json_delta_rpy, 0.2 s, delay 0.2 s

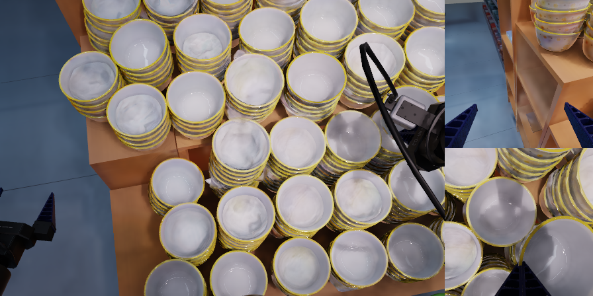R 389 -424 316, 48 15 -86, 72 -62 30, 3. L 432 308 236, 91 -28 -30, -29 -96 2, 103. Camera 131 -30 1023, 38 -7 -92, -19 -98 0

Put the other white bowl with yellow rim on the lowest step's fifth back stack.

{"right": {"position": {"x": 5.8, "y": -1.6, "z": -23.7}, "grip": 0.00}}
